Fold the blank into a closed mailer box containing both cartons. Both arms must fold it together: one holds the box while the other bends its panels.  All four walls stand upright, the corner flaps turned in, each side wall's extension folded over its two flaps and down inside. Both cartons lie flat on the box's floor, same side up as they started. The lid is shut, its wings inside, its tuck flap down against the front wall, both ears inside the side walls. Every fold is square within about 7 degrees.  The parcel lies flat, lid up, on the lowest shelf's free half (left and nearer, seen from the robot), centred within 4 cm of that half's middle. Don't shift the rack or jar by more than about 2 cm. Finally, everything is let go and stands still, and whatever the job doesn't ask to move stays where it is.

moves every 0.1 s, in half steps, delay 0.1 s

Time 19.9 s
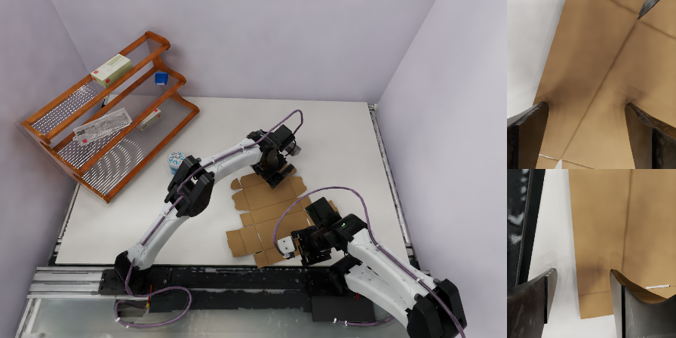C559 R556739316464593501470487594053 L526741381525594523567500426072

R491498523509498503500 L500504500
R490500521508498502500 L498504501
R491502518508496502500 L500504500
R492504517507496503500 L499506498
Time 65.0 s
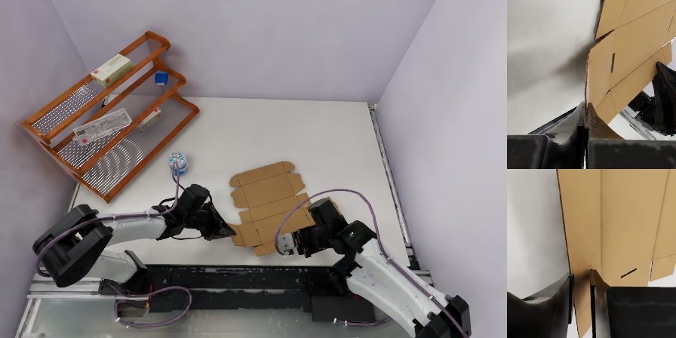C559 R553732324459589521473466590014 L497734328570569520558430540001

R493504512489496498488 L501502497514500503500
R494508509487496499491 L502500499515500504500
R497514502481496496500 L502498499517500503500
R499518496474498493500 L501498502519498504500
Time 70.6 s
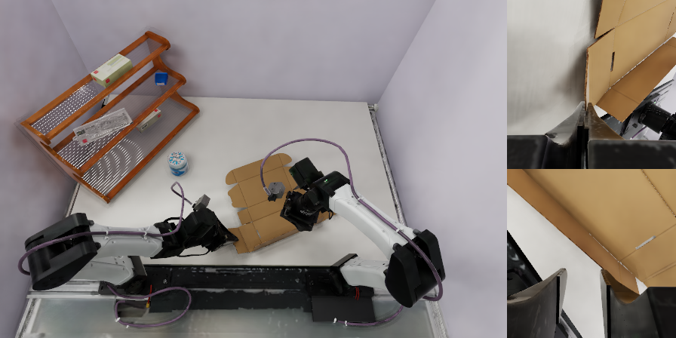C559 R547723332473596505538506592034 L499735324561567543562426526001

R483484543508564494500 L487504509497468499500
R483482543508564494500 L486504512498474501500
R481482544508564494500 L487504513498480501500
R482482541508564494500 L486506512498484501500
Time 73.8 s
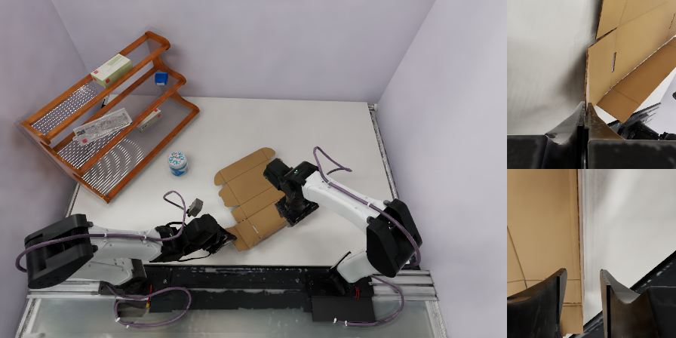C559 R540725336518598511555499417034 L497736326554567551557427537001

R509490511505506489500
R509490511505502489500
R508490509505500489500
R508492509503500491500
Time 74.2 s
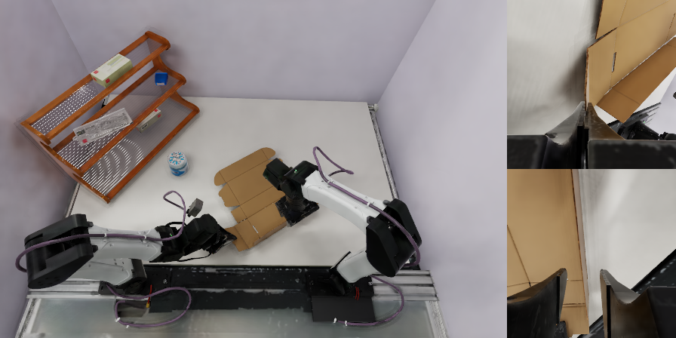C559 R540724336519598511552499414034 L497736326554567551557427537001

R509496503502500492500
R508500502
R506500501
hold
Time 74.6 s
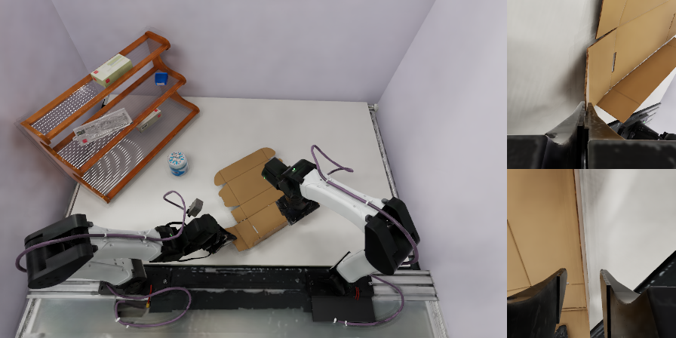C559 R541723337523597512551498414034 L497736326554567551557427537001

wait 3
R488516501501496502500
R481534501501494502500
R472548502501492502500
R471560500501492502500
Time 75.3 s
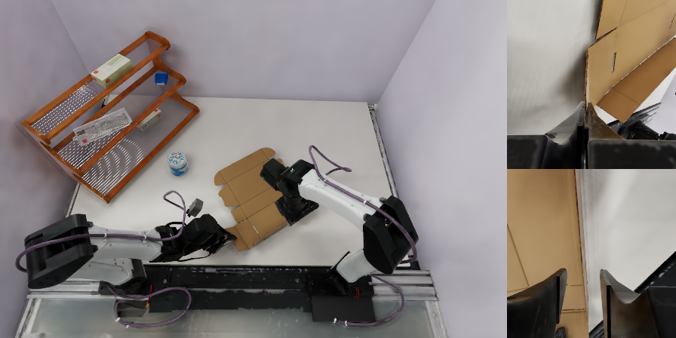C559 R540725337523596512553498415034 L497736326554567551557427537001

R481558501501496502488
R488552501501498502488
R494546502502500503479
R497544499502500503487
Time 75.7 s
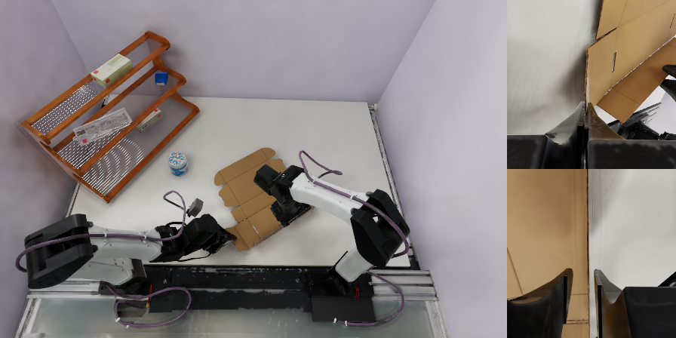C559 R537732337524596512555497417021 L497736326554567551557427536001

R499536498502500503488
R499524498
R497516499
R499514498
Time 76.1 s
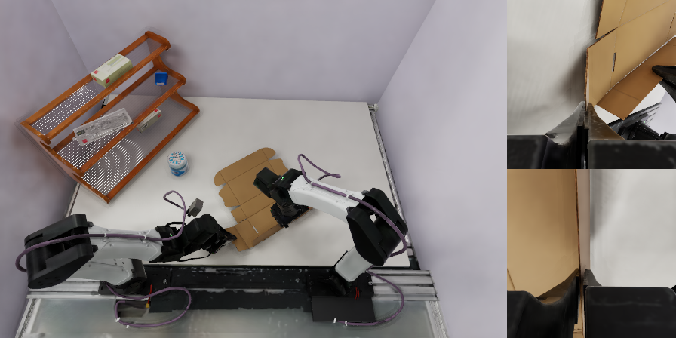C559 R537735337523596513555497417005 L497736326554567551557427536001

R499514498
R501514497
R501512497500500500495
R499508498500500500495
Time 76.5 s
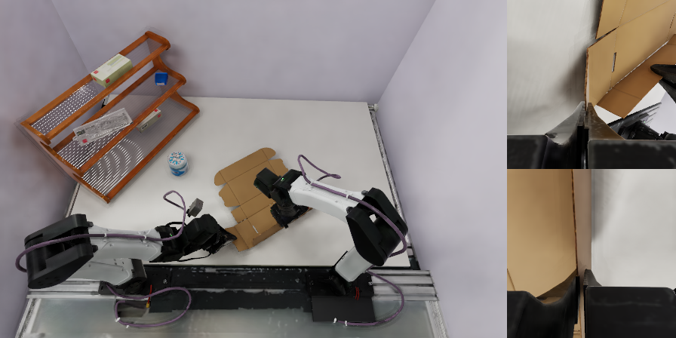C559 R537736337523596513556498417005 L497736326554567551557427536001

R498506501
R493506507
R493506507
R493506507
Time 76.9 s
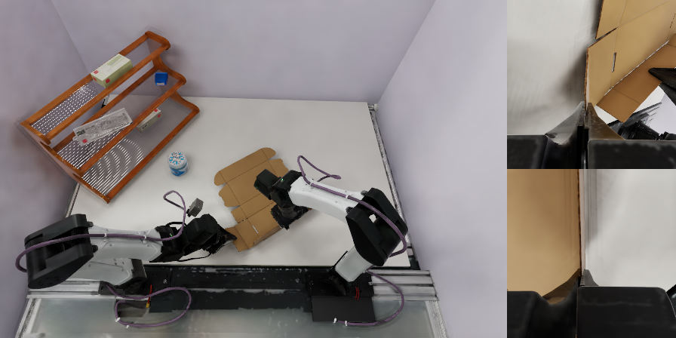C559 R538736336524596512556496417001 L497736326554567551557427536001

R493506507 L500500500500500500514
R493506507 L500500500500500500511
R493506507 L500500500500500500509
R493506507
R493506507
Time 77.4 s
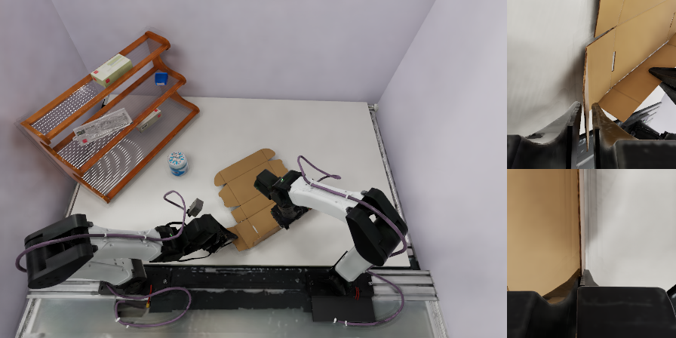C559 R538736336524596512556496417001 L497736326554567551557427536012

R493506507
R493506507 L500500500500500500511
R493506507 L500500500500500500511
R493506507 L500500500500500500508
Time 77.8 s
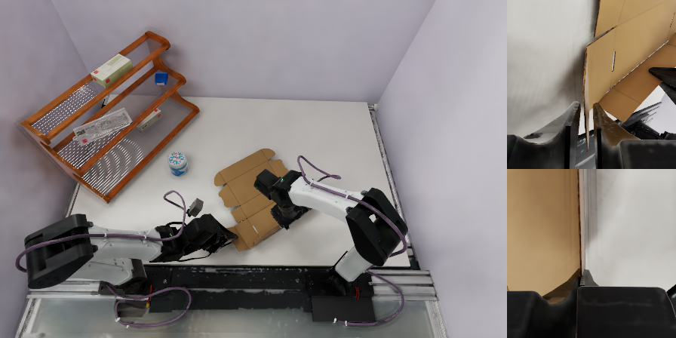C559 R538736336524596512556496417001 L497736326554567551557427536018

R493506507
R493506507
R493506507
R493506507 L489486491
R493506507 L477472479
R493506507 L466460470
